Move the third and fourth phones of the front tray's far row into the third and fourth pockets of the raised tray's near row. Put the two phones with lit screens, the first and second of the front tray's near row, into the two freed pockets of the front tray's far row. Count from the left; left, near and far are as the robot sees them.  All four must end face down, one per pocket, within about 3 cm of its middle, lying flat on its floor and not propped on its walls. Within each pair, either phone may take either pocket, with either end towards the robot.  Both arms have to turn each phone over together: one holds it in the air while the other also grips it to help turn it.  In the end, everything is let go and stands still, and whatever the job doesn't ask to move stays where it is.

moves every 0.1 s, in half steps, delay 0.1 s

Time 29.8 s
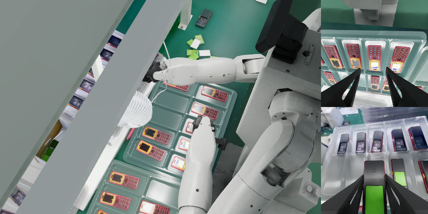C562 R456871474434569529546507589049e598852467 L539884404501600510464509407063e524820291

R478510514513502495490e473494485 L507520497489500506500
R480522512513502492490e474496479 L505520495487500507500
R483510497505500495490 L513514502492502501500
R487504498 L507512505
R493504505 L503514504
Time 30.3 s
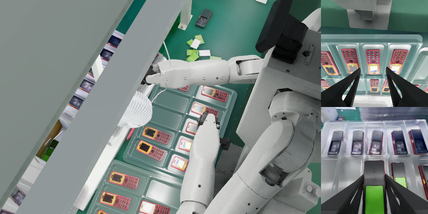C562 R452875475437570534546499589049e593851465 L541887403496600502463500407063e524824296

R497512507 L502518500
R498514509 L504518501e493496503
R498512509e499502486 L507518503e493496505
R497510507e499502482 L499514504
R498506502 L495506507
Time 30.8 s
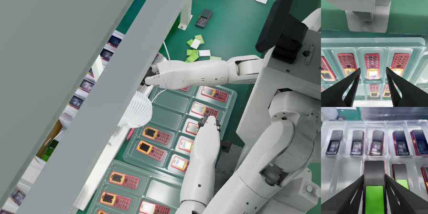C562 R450877477436569535546498589049e593851465 L542891402497600500463499407063e524824296

R500506498 L499500504
L501500504
L501500504
L501500504
L501500504
hold
